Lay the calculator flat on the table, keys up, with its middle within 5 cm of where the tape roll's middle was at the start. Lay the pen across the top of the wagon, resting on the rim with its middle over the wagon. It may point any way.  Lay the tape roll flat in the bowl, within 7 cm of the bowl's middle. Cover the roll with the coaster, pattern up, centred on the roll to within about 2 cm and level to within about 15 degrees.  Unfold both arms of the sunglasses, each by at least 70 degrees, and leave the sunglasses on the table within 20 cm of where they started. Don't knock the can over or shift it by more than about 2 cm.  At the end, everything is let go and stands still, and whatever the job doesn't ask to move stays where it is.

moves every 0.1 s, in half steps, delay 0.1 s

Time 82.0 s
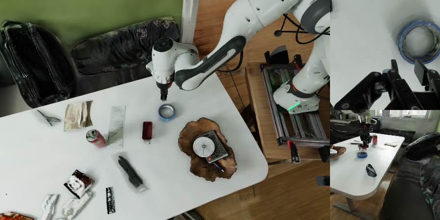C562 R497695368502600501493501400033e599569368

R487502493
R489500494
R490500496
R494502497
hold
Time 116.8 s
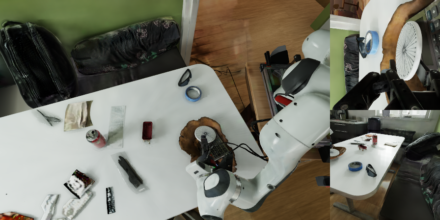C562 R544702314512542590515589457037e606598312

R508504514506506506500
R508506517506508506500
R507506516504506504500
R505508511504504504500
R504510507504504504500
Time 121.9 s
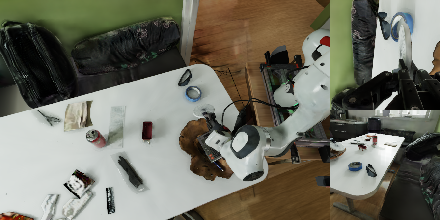C562 R544685340475546585526588460009e620561331

R505492575491484505491
R507490579491484505491
R504490582491482505491
R502490592490478507491
R502490575491486505491
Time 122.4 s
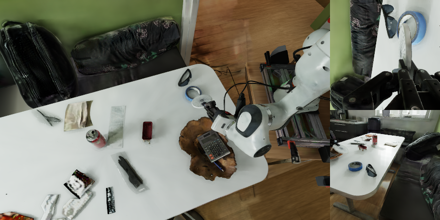C562 R545687354462548579530587461009e624554339

R502498575490486504491
R498504571490484507491
R494508572490482507491
R496506562491486505491
R495508552493490507491
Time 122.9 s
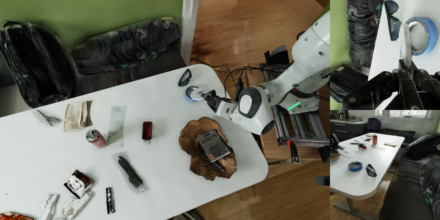C562 R546690368451551571535586462009e626550346

R491506539493492507491
R487508532496492507491
R484506529496494507491
R482506528496496507491
R481506526497498506491
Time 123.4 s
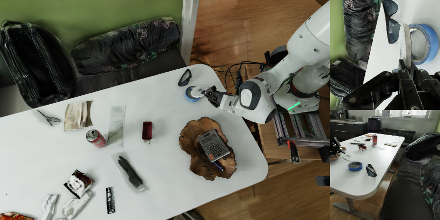C562 R548693374445552565537585463009e625550349

R481506526
R478508526497500506491
R478510526497500506491
R480508525
R480504522
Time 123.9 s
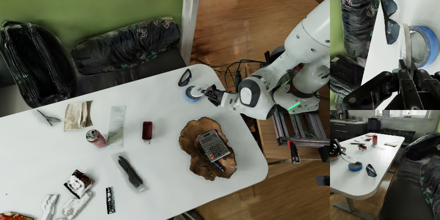C562 R548695376443553562538585463009e624550350

R477500516
R477498514
R477496514
R477496511
R480498508
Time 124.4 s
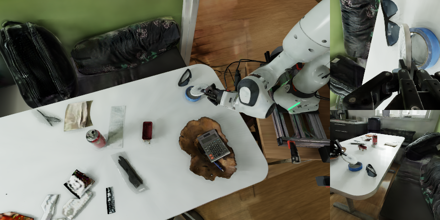C562 R548695378442553562537585462009e623550350

R487502504
R494504500
hold
hold
hold
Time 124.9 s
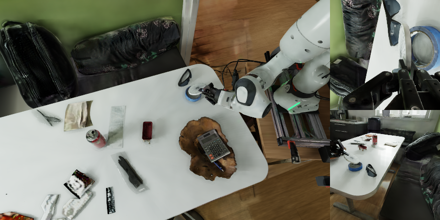C562 R545696379443552563536585462009e622551350

hold
R501496499
R501496499
R501496499
R501496499
R501496499
R501496499
R499510499
R497524497
R494536497
R494546497
R493546498
R494544500
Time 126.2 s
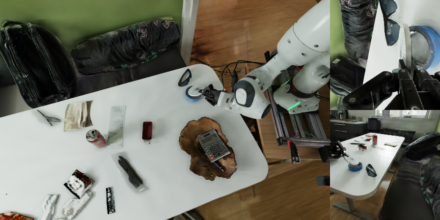C562 R545699379442552563536585462009e620553348

R494534500
R494524500
R494516500
R496510501
R500518497500500500520
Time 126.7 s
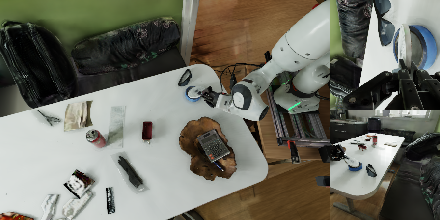C562 R545702378442552563536585462009e617556346

R504526493500500500520
R507536490501500499520
R509540492501500499511
R509536495
R504526499
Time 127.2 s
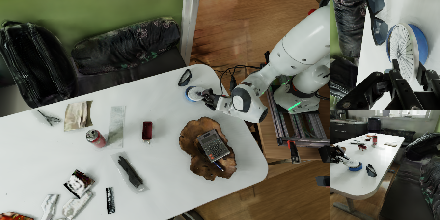C562 R546707376442553562537585461029e615558344

R503520500
R501516501
R501516501
R501518501
R501516501
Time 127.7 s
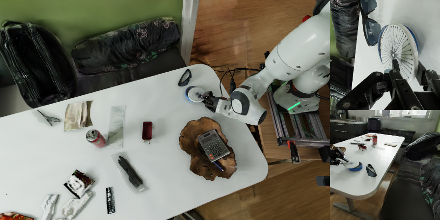C562 R547711376443554562537584461029e612561342

R500512503
R500506503
R498502504
R498498504
R498498504
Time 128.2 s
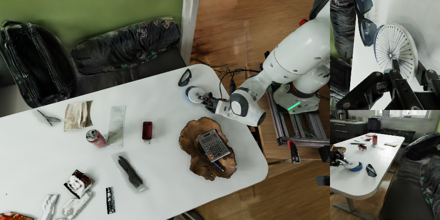C562 R547713375443554562537584461029e611563341

R498498504
R501498504
hold
hold
hold
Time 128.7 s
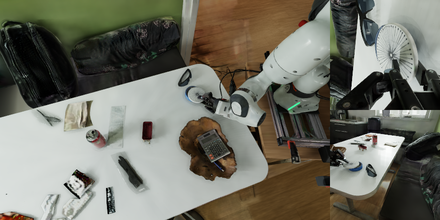C562 R547712376442553562536585462029e610563341

hold
hold
R516492485500500500505
R530482468500500500505
R542462446497502500505
R547440428494504497500
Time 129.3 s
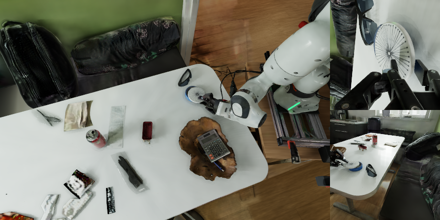C562 R548713374442553562536585462034e612562341

R539412405490504493500
R530394389488506490500
R522404387485504487500
R521426392485504487500
R522450399483502485500
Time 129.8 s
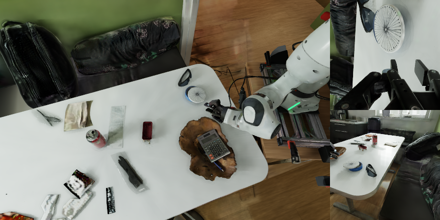C562 R552701355446557562535582455034e622554342

R520474428488502487500
R516488424488500487500
R512496417488502487500
R511498401486502486500
R506498417489500488500
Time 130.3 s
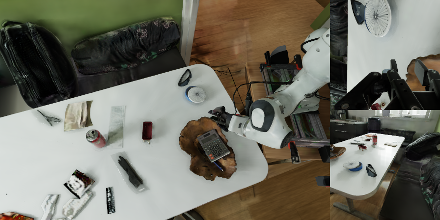C562 R555696342451564559537577448034e628550343

R505500412489500488500
R505504410489500488500
R505506398488502487500
R503508414489500488500
R504510411490500487500
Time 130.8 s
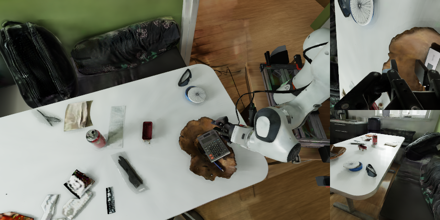C562 R556695326455570556538571441034e629551341

R504510408490500487500
R504510397488500487500
R503508414490500490500
R504508411492500488500
R504508408492500488500
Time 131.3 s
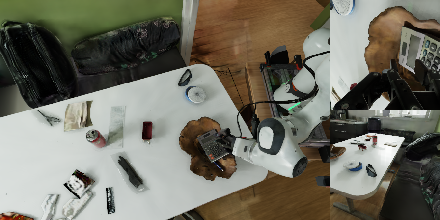C562 R557696312459575552540565436034e628553337

R502506401492502488500
R502504415493500490500
R502504424495500491500
R503506434495500491500
R501504441497500491500
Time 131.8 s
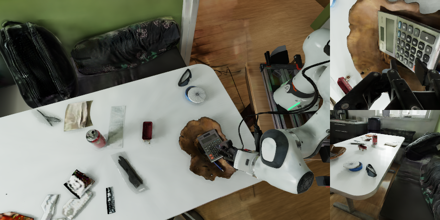C562 R558696298463580547540560431034e626555334

R501504446497500491500
R501502452499498493500
R502502459499498493500
R504502463499498493500
R504502466499498493500
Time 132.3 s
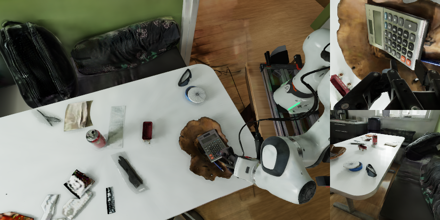C562 R558697291466582546540557428034e625557332

R504500466500498494500
R504500466500498494500
R505500470500496494500
R503500477500496494500
R503500483500496494500
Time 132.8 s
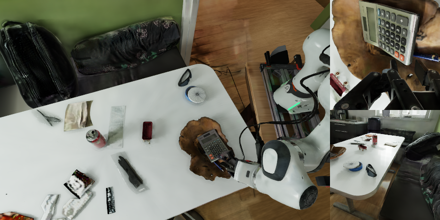C562 R558697287467583545540556427034e624558331

R503500486502496496500
R503500486
R503500486
R503500489
R500498494
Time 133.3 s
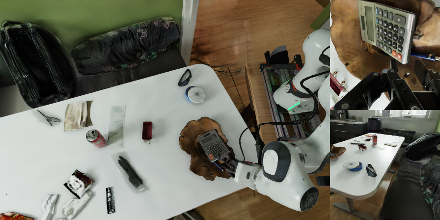C562 R558697286467583545542555428034e624558330

hold
hold
hold
hold
hold
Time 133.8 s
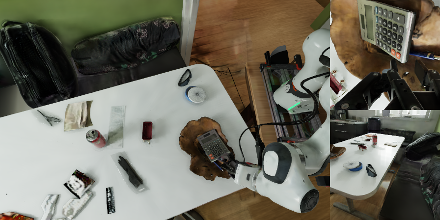C562 R558697285467583545543555429034e624559329

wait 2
R501518507510498504500
R501536516520496509500
R500548520527494513500
R495552515526494516500
R491548511522494518500
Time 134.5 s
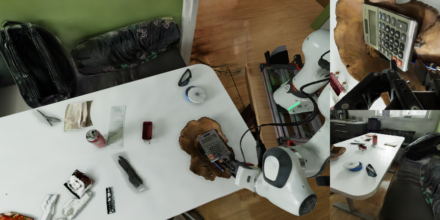C562 R560701288465578552544563435034e623561326

R481536509514496514500
R477526508507498513500
R474514508501500510500
R476508509500500508500
R478506512498500507500
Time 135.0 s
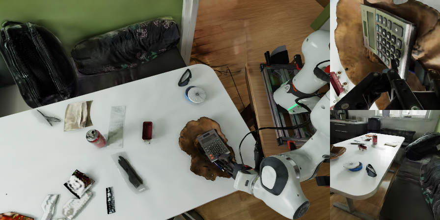C562 R559707290461572558542569442034e621567320

R481508512498500507500
R483508514498500507500
R484508510497498506500
R489506505497498506500
R490506501494498506500
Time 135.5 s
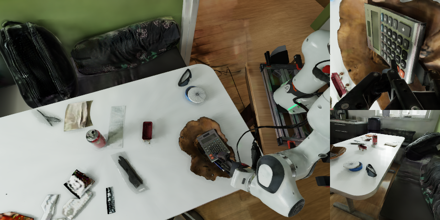C562 R557707293461571559542571443034e621568320

R492506500494498506500
R492506500494498506500
R493506498494500506500
R496506501496500504500
R499504501
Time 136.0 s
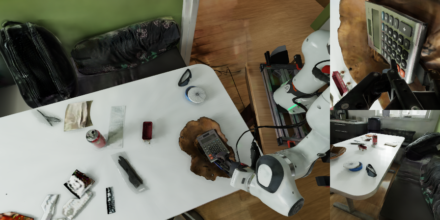C562 R556708293459570558541571442034e621568320

R501504501
R504502502
R506502500
R506502500
R506502500
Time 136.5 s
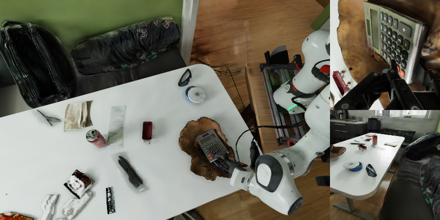C562 R555708293459571558540571442034e620568321

R506502500
R504500502
hold
hold
hold
hold
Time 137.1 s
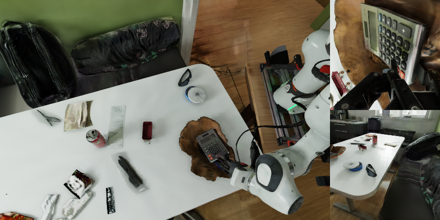C562 R556708293459571557540571442034e620568321

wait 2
R499494501
R497492506
R496484510507498502500
R494478511511496503500
R491464517520496506500
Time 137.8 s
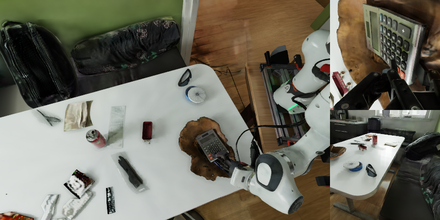C562 R556708293459571557540571442034e620568321

R487450524530494508500
R484438529538498508500
R478430529539500507500
R477442522532502502500
R478458518523504498500
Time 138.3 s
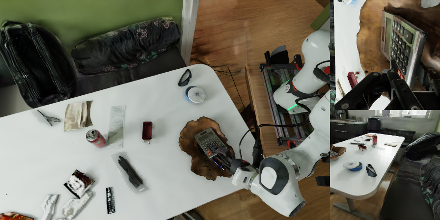C562 R555702299456560567537580452034e621568320

R481472518516506496500
R485480517513508496500
R487486512511506495500
R488490511510506496500
R490492507510504496500
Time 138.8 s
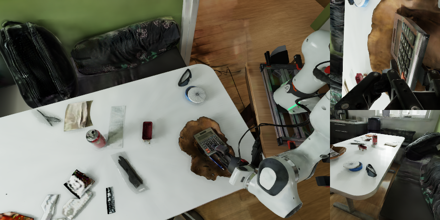C562 R553698301457557570536582456034e622568320

R491492505510504496500
R491494503509502495500
R493494501509502495500
R493494501507502496500
R493494501507504496500
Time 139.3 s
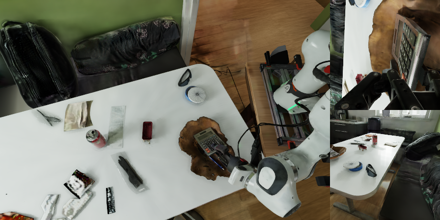C562 R553698302458557571536582456034e621568320

R493494501506502497500
R494496497
R497498497
hold
hold
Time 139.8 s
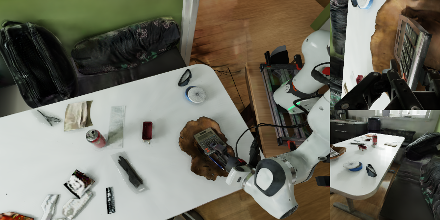C562 R552698302460555573537583458034e621569320

hold
hold
hold
hold
R500498500500500500466
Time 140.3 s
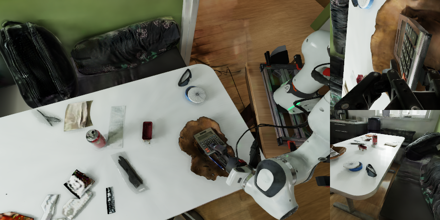C562 R552698302460555573537583458034e621569319

R500498500500500500466
R500498500500502500468
R501498501500502500478
R499500501500500500486
R500500500500500500486
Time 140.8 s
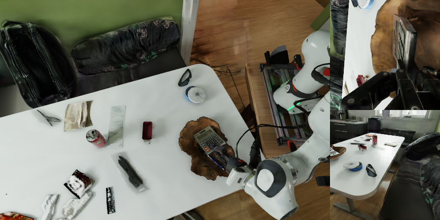C562 R552698302460555573537583458014e621569319

R500500500500500500486
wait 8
R493466510500510506490
R484430518497520511490
R472402529494528514490
R464384537491532517490
R451406550491526514490
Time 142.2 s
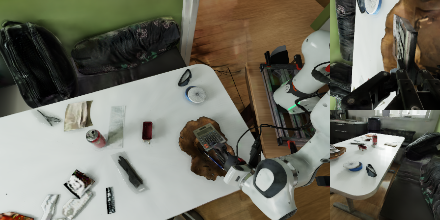C562 R549689304464553577530585456014e622567321

R443432559491520511490
R438460565494516508490
R435480568496512504490
R431490563497508503490
R426494559496504501490
